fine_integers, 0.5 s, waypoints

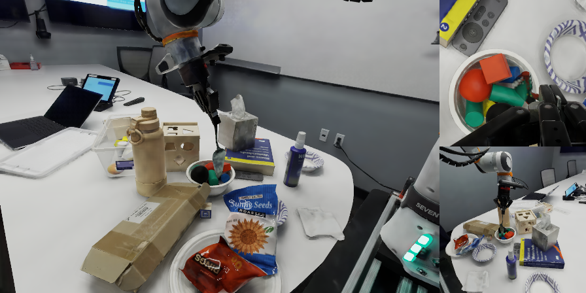R 503 144 235, -38 -27 -88, -90 32 29, 3. Camera 69 566 444, 63 -64 -43, -69 -72 6
50260,14354,23509,15979,-21213,-229,329

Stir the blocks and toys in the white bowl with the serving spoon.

42641,15881,20680,16993,-23012,2740,9
